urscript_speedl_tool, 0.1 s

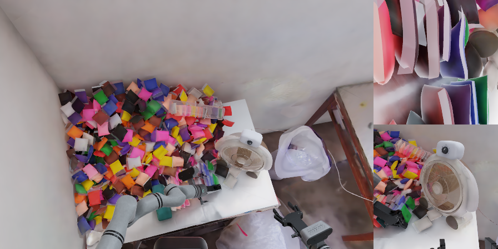R 398 1094 180, -32 56 76, 92 -1 39, 64. L 174 1286 308, 66 71 24, 70 -70 12, 0. Camera 1300, 1 89 45, 100 -1 0

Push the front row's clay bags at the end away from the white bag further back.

speedl(in_tool([0.000, 0.000, 0.000, 0.00, 0.00, 0.00]), a=5) # right
rq_move(0) # right
speedl(in_tool([-0.051, 0.001, -0.005, 0.00, 0.01, -0.08]), a=5) # left
rq_move(255) # left
